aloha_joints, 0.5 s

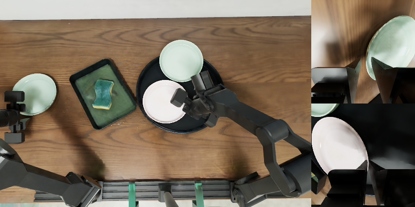R joints 23 100 52 -26 -13 52, 294 -83 25, 15 31 -94, -42 -84 -34, 0. L joints 54 113 71 -35 16 -38, 272 539 26, 35 -1 -94, 94 -1 35, 23. Camera 63 34 781, 33 1 -95, 0 -100 0
[0.938, 1.980, 1.231, -0.613, 0.284, -0.656, 0.27, 0.406, 1.750, 0.900, -0.450, -0.223, 0.901, 0.00]

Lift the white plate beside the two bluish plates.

[0.954, 1.846, 1.267, -0.805, 0.295, -0.600, 0.28, 0.396, 1.677, 0.946, -0.572, -0.226, 0.886, 0.00]
